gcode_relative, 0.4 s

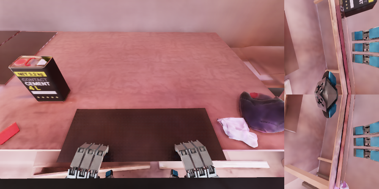R 294 -151 9, 71 9 -70, -67 39 -63, 70, tips -101 -54 143, -118 -138 144, -92 -157 142, -65 -174 139. L 292 147 8, 72 -4 -70, 66 36 66, 66, tips -102 57 140, -113 137 142, -85 153 141, -56 164 136. Base. Head 0 47. Camera 128 1 603, 68 -1 -73, -1 -100 1

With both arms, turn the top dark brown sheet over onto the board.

T1 G91 G1 X20.0 Y0.0 Z0.4 A0.0 B-1.0 C0.5 S71.3
T2 G91 G1 X19.4 Y0.5 Z1.5 A0.0 B-0.5 C0.0 S68.3
